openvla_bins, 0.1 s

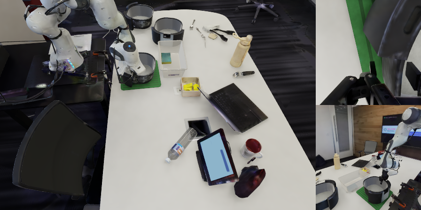R -149 -188 1378, 1 40 92, 7 -92 39, 46. Camera 1120, 0 -55 -83

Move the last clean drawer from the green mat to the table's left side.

128 128 128 128 128 128 19
